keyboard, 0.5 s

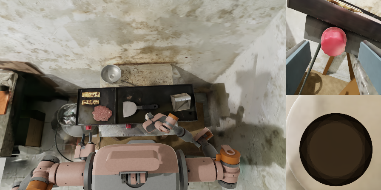R 29 1164 250, -26 88 40, 84 0 54, 45. L -417 1274 154, -3 17 98, 94 -33 9, 52. Camera 1324, -1 94 34, 100 1 0

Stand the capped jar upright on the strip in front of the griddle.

R> a15 f78 s49 q3 x6
